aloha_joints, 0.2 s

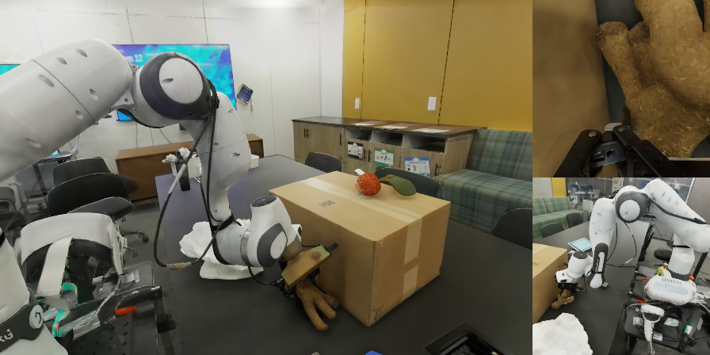R joints 22 59 -11 -111 -18 189 -56, 607 139 26, 33 -2 -95, -94 -4 -32, 61. Camera 279 -438 607, 35 89 -30, 92 -38 -7
[0.390, 1.038, -0.191, -1.939, -0.309, 3.303, -0.984, 0.72]

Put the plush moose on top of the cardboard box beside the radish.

[0.401, 1.033, -0.199, -1.944, -0.305, 3.297, -0.982, 0.25]
